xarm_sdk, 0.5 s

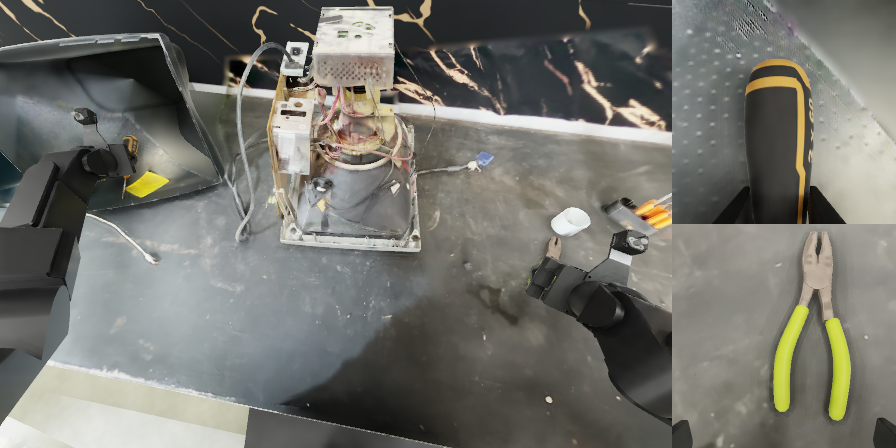R 366 -359 88, 55 -28 -78, -46 -89 0, 81. L 685 533 46, 74 14 -66, 18 -98 -1, 25. Base. Camera 220 27 540, 50 0 -87, 0 -100 0
right.set_servo_cartesian([366.3, -358.9, 87.5, -179.8, -38.3, -27.5])
right.set_gripper_position(687)
left.set_servo_cartesian([685.2, 532.9, 46.1, -179.2, -48.6, 9.8])
left.set_gripper_position(211)
base.move(0.0, 0.0, 0.0)

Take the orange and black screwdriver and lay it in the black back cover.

right.set_servo_cartesian([366.3, -373.6, 82.7, -179.6, -38.4, -32.2])
right.set_gripper_position(700)
left.set_servo_cartesian([686.7, 533.4, 41.0, -179.1, -48.7, 9.8])
left.set_gripper_position(0)
